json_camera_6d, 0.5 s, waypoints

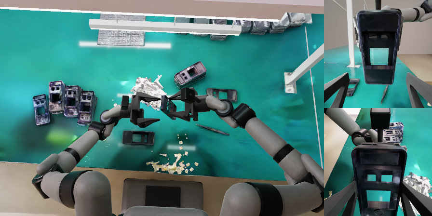R 30 -5 1008, -93 9 36, 3 -95 31, 54. L -17 5 1050, 96 -4 -27, -4 95 -30, 75. Camera 1169, 1 -31 -95
{"right": {"position": [0.030, -0.005, 1.008], "rotation": [-0.369, -0.299, -0.880, 0.027, -0.950, 0.311], "gripper": 0.054}, "left": {"position": [-0.017, 0.005, 1.050], "rotation": [-0.270, -0.300, -0.915, -0.042, 0.953, -0.300], "gripper": 0.075}}

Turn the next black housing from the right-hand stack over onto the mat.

{"right": {"position": [0.029, -0.007, 0.999], "rotation": [-0.321, -0.302, -0.898, 0.041, -0.951, 0.305], "gripper": 0.047}, "left": {"position": [-0.014, 0.000, 1.048], "rotation": [-0.314, -0.298, -0.902, -0.041, 0.953, -0.300], "gripper": 0.076}}
